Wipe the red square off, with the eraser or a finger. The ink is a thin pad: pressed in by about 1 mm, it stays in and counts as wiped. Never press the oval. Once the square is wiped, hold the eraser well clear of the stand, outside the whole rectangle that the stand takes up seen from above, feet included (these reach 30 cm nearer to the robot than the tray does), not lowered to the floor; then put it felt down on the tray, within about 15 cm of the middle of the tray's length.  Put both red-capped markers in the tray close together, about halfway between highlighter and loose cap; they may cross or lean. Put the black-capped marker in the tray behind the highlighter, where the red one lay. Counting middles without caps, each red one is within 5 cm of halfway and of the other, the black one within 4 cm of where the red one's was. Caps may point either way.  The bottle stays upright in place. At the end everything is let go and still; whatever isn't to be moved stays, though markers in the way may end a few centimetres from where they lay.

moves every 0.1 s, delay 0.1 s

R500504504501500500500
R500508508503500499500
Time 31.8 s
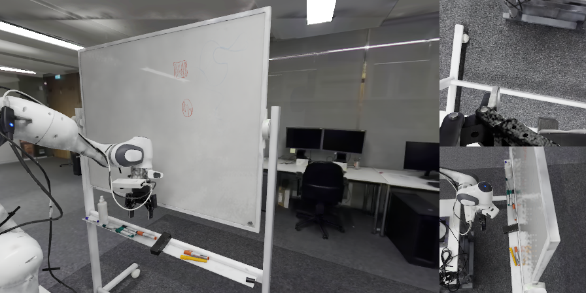C509 R418614444502597478405508529087e351514364

R501520521507500498500
R500531532511501497500
R499545546516501497500
R499556556520502496500
R500563562522502495500
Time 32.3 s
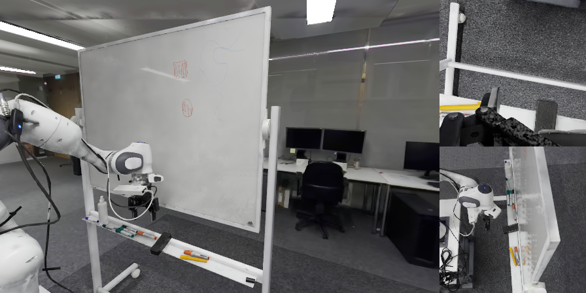C509 R419622453505599490405508529087e353514368

R500566565523503495500
R502565561522503496500
R504563557521503496500
R507558547518502496500
R510553539516501496500
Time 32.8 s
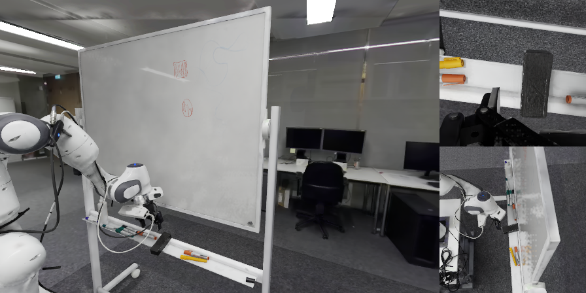C509 R419645476512598519406505534087e361515384

R511540527512500496500
R511529519508500496500
R509515513505499497500
R509504510503499498500
R509498508
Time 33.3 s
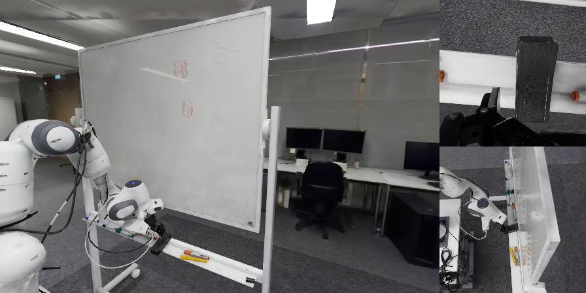C509 R420659484515594530407503536087e367520400

R508496506
R506497505
R505498504
R504499503
R503500502
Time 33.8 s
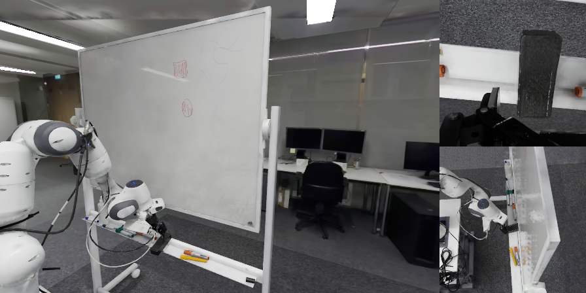C509 R421659485515594532406503535087e367520401

R502501501
hold
hold
hold
hold
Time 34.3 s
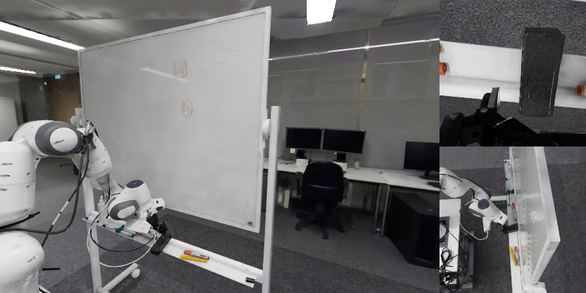C509 R422659485516593532406504535087e368521402

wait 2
R500504503
R501510507
R503522513500501500487
R505534517500501500487
R507540517500501500480
R508542517500500501490
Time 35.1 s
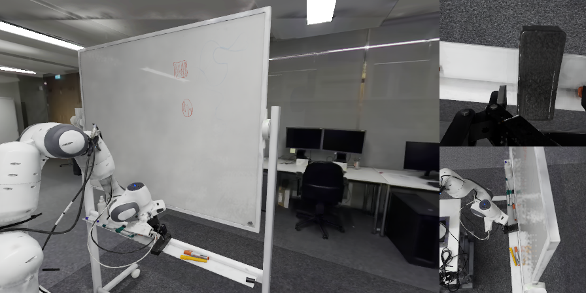C509 R422664488516593532407504536075e371523406

R508536514500500501492
R508528512
R506516509
R503507506
R501501504
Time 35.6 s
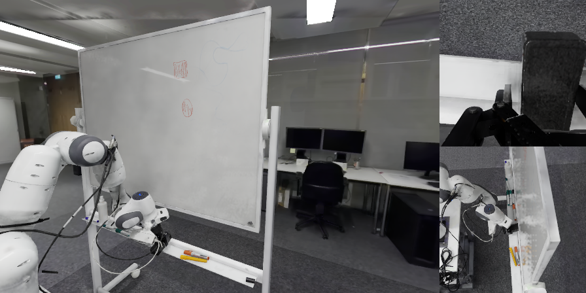C509 R424675492515594532407503536066e379531415

R500499503
R500498501
hold
hold
hold
R500499500500500499460
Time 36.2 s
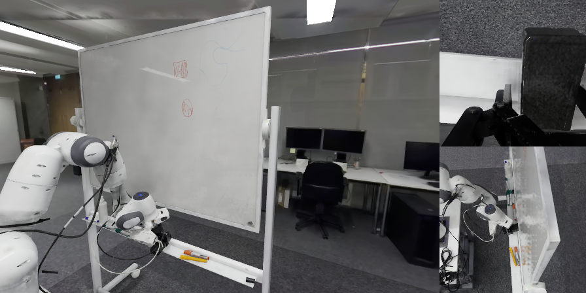C509 R425676493515593532407503536066e380531416

R500499500500500500460
R499500500500500500460
R499500499500500500460
R499500499500500500460
R499500499500500500460
